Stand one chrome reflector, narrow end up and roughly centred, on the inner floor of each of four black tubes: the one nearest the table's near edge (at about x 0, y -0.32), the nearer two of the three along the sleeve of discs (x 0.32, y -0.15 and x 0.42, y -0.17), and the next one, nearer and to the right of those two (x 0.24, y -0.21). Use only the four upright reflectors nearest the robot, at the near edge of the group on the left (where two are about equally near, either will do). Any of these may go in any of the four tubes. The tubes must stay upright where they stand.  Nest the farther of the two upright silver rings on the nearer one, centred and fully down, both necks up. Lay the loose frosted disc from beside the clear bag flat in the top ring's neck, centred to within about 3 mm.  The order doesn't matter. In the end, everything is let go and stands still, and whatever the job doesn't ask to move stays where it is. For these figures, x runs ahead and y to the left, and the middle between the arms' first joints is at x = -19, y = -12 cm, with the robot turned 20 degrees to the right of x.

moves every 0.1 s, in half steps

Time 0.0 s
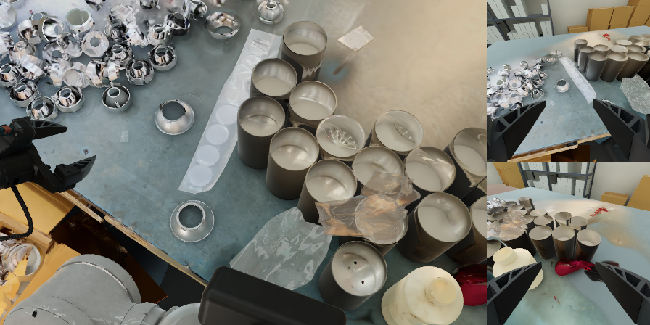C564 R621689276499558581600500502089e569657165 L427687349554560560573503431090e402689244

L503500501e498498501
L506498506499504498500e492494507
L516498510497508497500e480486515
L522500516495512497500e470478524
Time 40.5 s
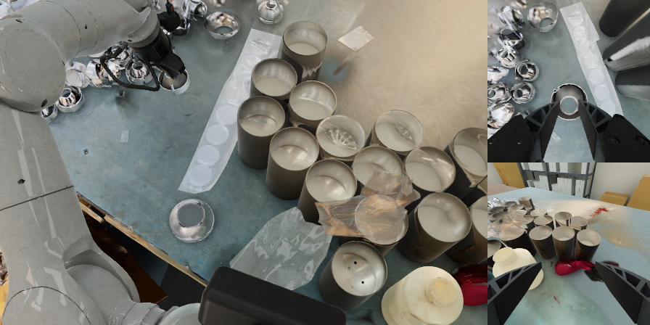C564 R621689276499558581600500502089e569657165 L463713406521597514574494433037e432611329

L677404443504548499500e558432477
L702394389504564505500e575410459
L716380361504574507500e587398443
L638418374504558513500e568422443
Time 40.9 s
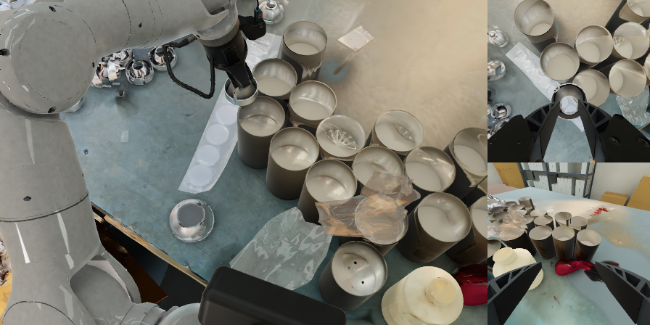C564 R621689276499558581600500502089e569657165 L500694385521598506540497409037e444596323

L572456418504534511500e542452459
L527482466502514506500e517480480
L506494492
hold
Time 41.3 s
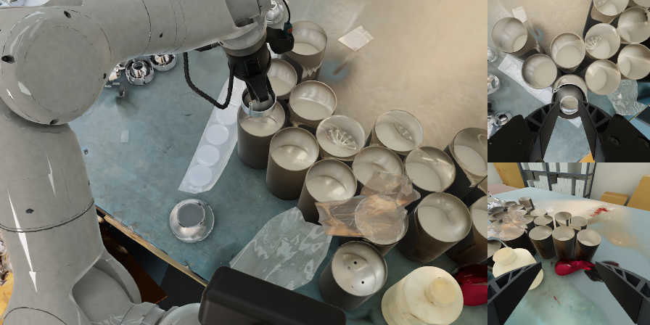C564 R621689276499558581600500502089e569657165 L506691377518598506531500405037e449591318

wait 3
L502512499
L502524499
L502534499
L503534497
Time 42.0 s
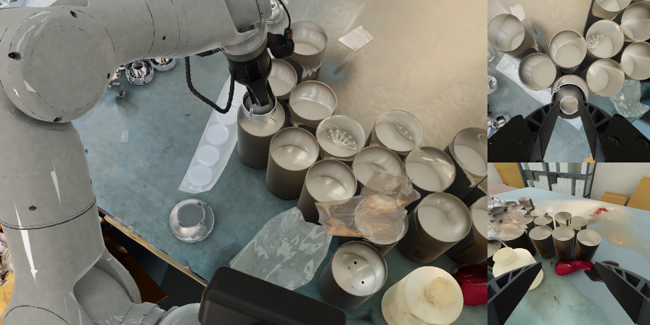C564 R621689276499558581600500502089e569657165 L506695378518598506531500405037e450592320

L503534497
L501532497
L502530499e513506506
L502530499e513506506
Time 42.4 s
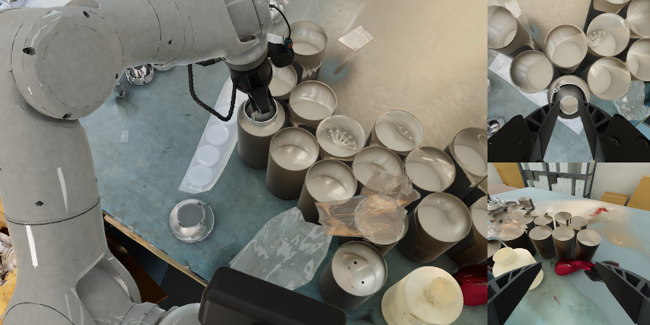C564 R621689276499558581600500502089e569657165 L507700377518598506530500405037e451594322

L498532501
L500534500
L499534498
L499534498
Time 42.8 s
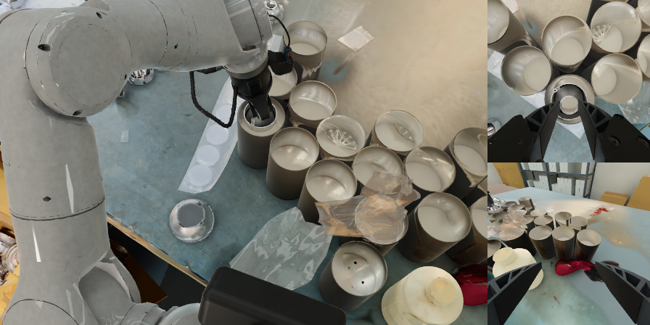C564 R621689276499558581600500502089e569657165 L507706378518598506530500405037e452597323

L501532497
L501530497
L501520497
L500518500
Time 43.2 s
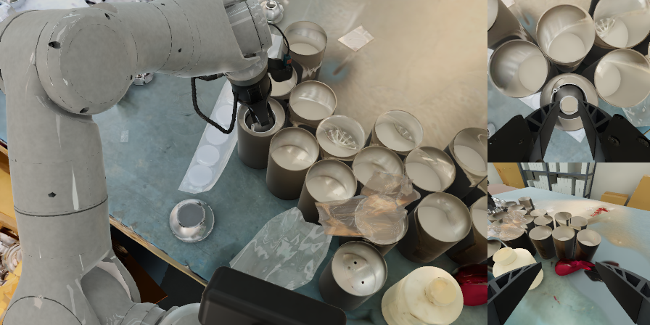C564 R621689276499558581600500502089e569657165 L507710377518598506531500405037e453599325

L503520501
L502520499
L502518499
L502516499
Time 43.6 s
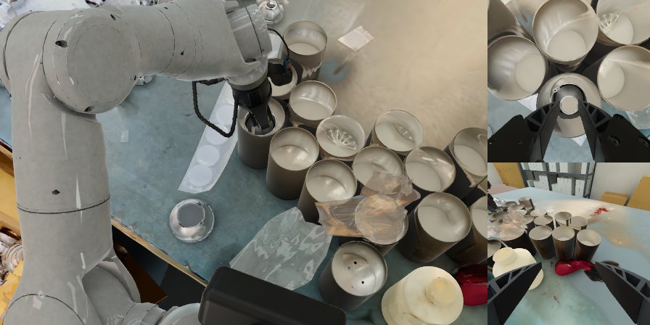C564 R621689276499558581600500502089e569657165 L507714377518598506531500405037e454600326

L502516499
L503514501
L501514502
L501512502
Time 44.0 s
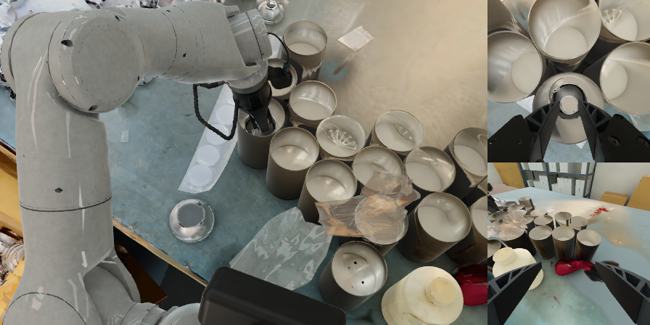C564 R621689276499558581600500502089e569657165 L507716377518598505530500405037e454601327

L500510500
L503510501
L503510501
L503510501
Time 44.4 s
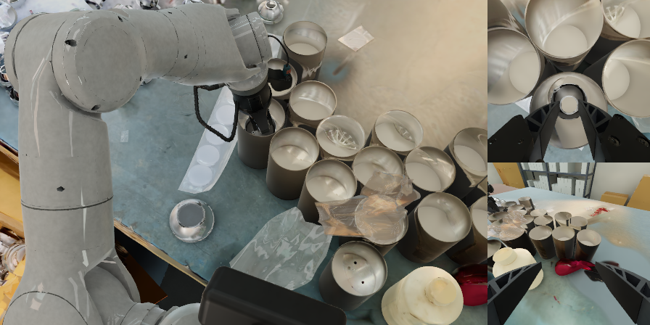C564 R621689276499558581600500502089e569657165 L507718377518598505530500405037e454602328

L501508502
L500506500
L501506502
L500508500
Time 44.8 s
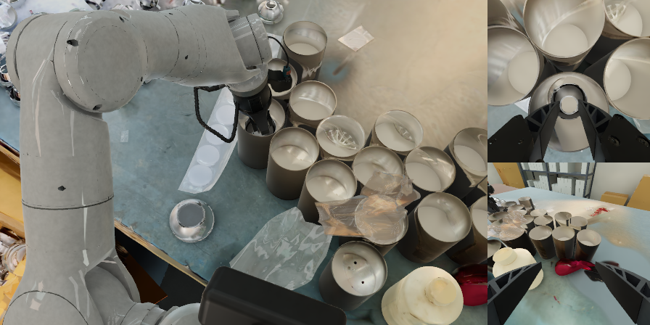C564 R621689276499558581600500502089e569657165 L507718377518598505530500405037e455603328

L500508500
L502508499
L502508499
L502508499
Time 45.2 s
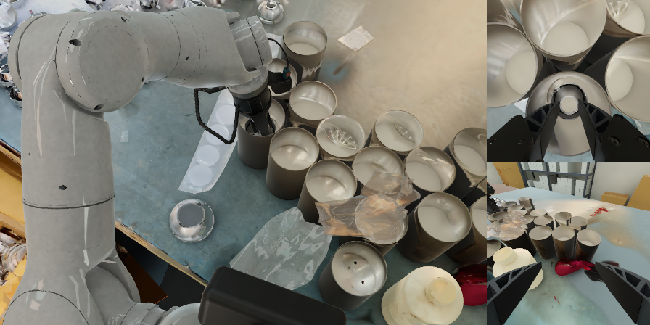C564 R621689276499558581600500502089e569657165 L507719377518598505531500405037e455603328

L501508502
L501508502
L501506502
hold
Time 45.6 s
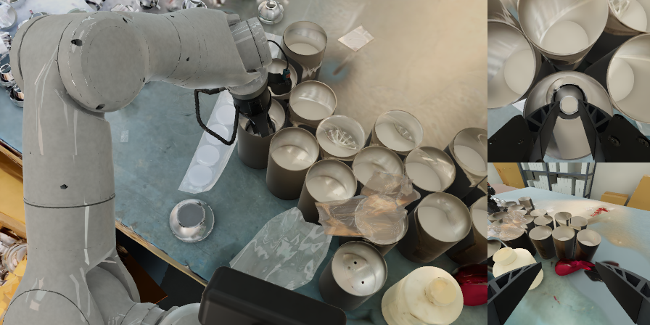C564 R621689276499558581600500502089e569657165 L507720377518598505530500405037e455604329

hold
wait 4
L500500500502500499514
L500500500502500499507
hold
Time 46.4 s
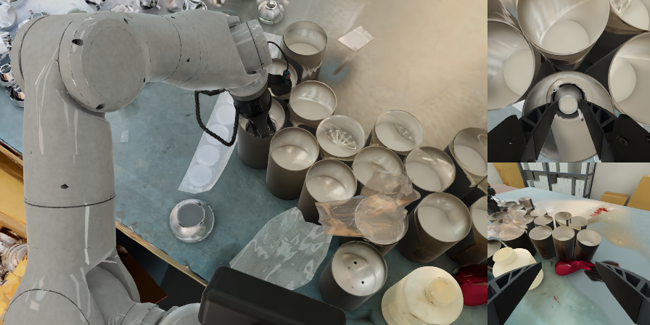C564 R621689276499558581600500502089e569657165 L507721377518598506530500405045e455604329

hold
hold
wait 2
L500488500
L500476500
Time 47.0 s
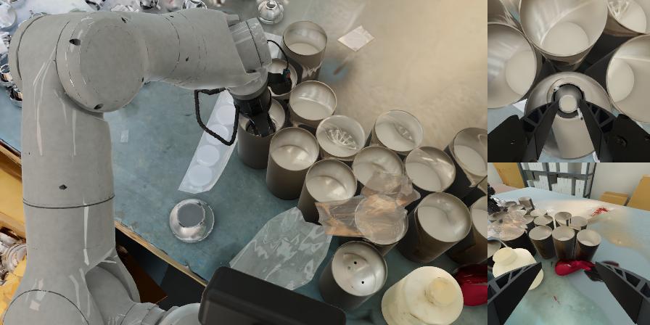C564 R621689276499558581600500502089e569657165 L507719377518598506530500405044e455603328

L500468500
L500468500
L501470502
L501470502
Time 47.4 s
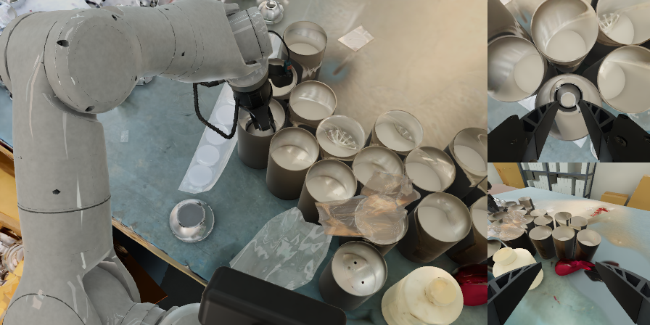C564 R621689276499558581600500502089e569657165 L507713377518598506531500405044e454600326

L501470502
L501480502
L500480500
L500474500
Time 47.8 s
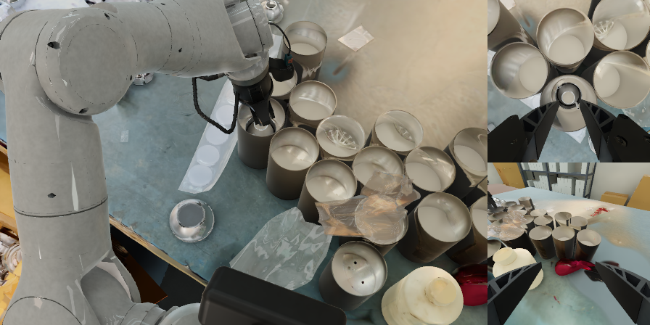C564 R621689276499558581600500502089e569657165 L507709377518598506531500405044e453598324

L501468502
L501468502
L501468502
L501468502
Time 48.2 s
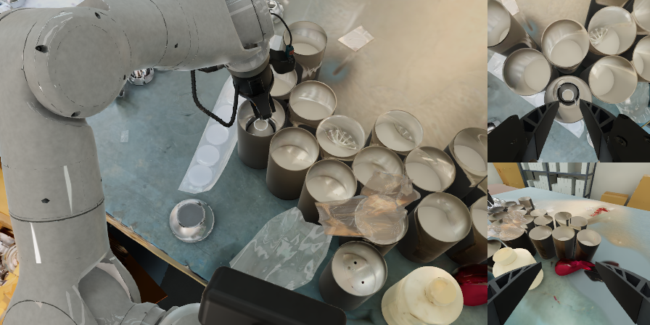C564 R621689276499558581600500502089e569657165 L507703377518598506530500405044e452595322

L501468502
L501478504
L501492504
hold
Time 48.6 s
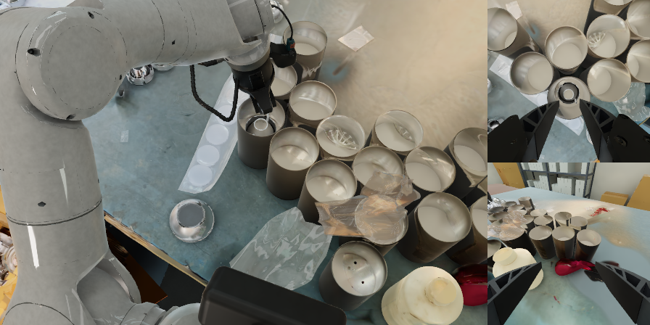C564 R621689276499558581600500502089e569657165 L508699377518598506531500405044e452594321

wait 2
L497502511499494498500e499506504
L489508544500480494500e495518516
L470520583501460489500e489536531
L443536617500442487500e482554542
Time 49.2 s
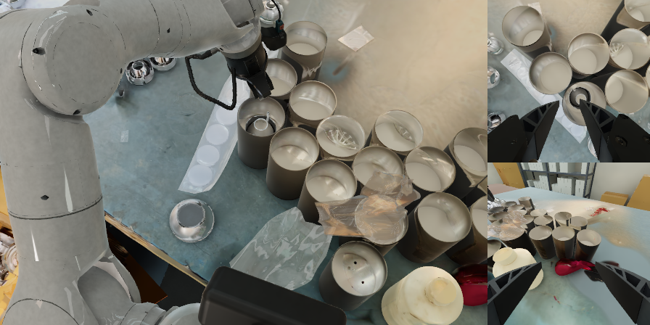C564 R621689276499558581600500502089e569657165 L504701390523597511549499413044e450599325

L408552639501430489500e478570549
L368566645501422491500e472582549
L333578635500418494500e466588545
L304582615500418500500e464592539
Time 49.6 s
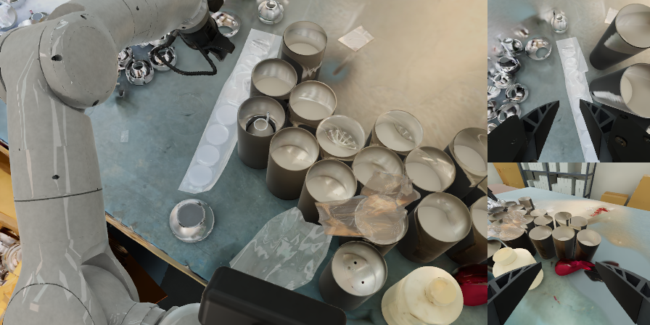C564 R621689276499558581600500502089e569657165 L477712419519595525588495453044e444614334

L291580588499424504500e466588530
L297572561500432506500e467582521
L319560537501444508500e469570514
L360544516500460506500e475554508
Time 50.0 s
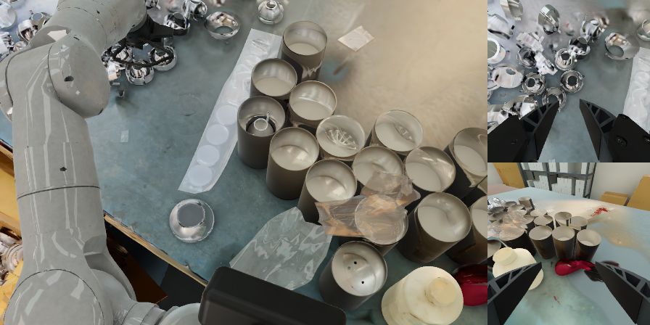C564 R621689276499558581600500502089e569657165 L440724431503595531600498496044e438628338

L413526505499476504500e484532503
L462512500499490503500e494516502
L491506499
L497504499
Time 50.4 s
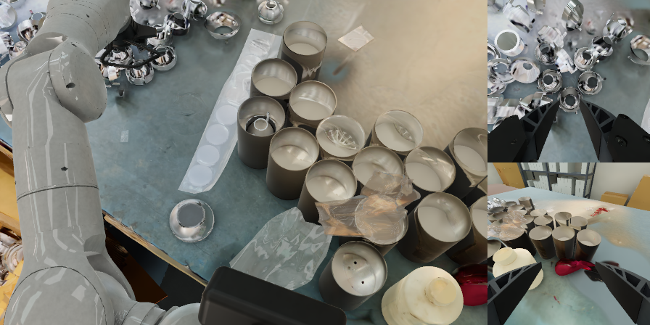C564 R621689276499558581600500502089e569657165 L432726431499595531600500503044e437631338

L499504498
hold
hold
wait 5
L500512500
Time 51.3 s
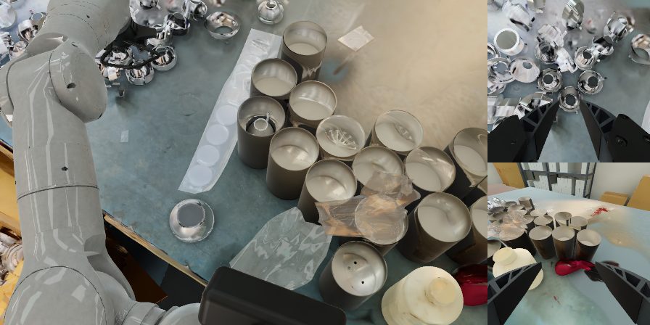C564 R621689276499558581600500502089e569657165 L432726431499595531600500503044e437632338

L502522499
L502526499
L503524501
L503520501
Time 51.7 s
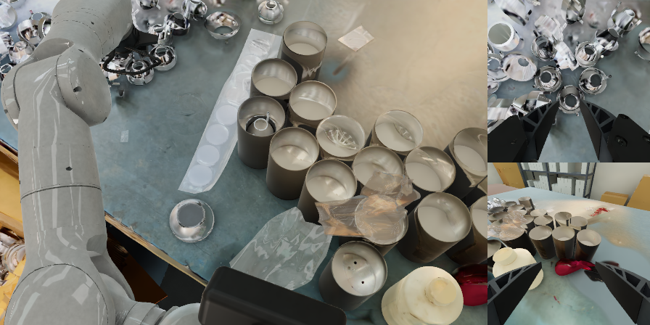C564 R621689276499558581600500502089e569657165 L432731431499595531600500503044e437635338

L503518501
L503514501e491514499
L503512501e489514499
L500512500
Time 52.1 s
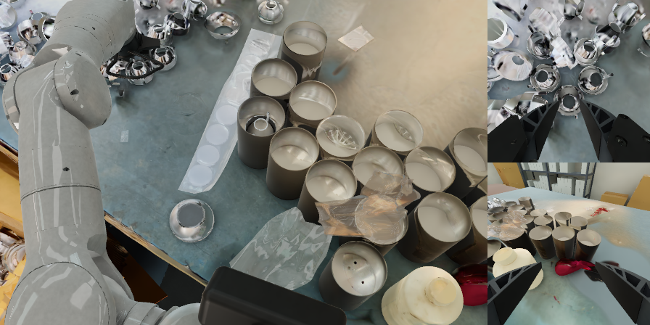C564 R621689276499558581600500502089e569657165 L433734431499595531600500503044e436637339

L498512501
L496512501
L499510503
L503508501
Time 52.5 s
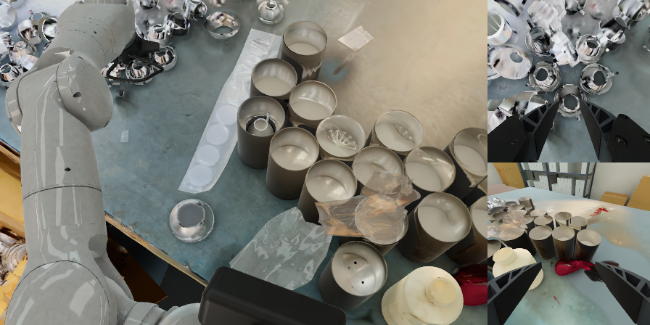C564 R621689276499558581600500502089e569657165 L433737430499595531600500503044e436639339

L503506501
L501506502
L503506501
L503506503
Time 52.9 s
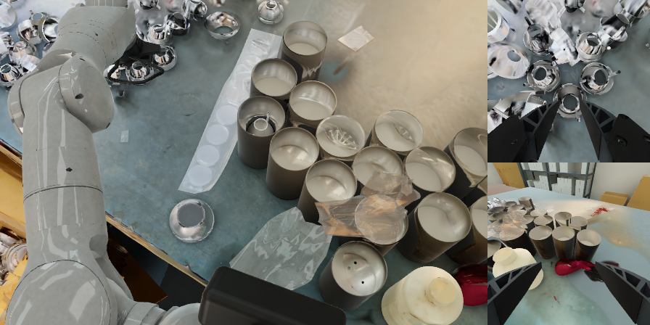C564 R621689276499558581600500502089e569657165 L433738430499595531600500503044e437640339

L503504503
L501504502
L501504502
hold
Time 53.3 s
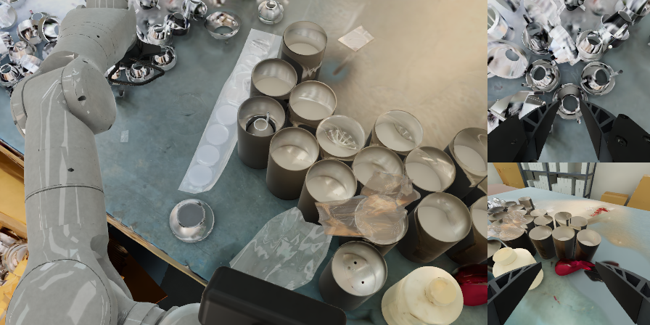C564 R621689276499558581600500502089e569657165 L433740430499595531600500503044e437641339

L503502501
L503502501
L503504501
L503506501
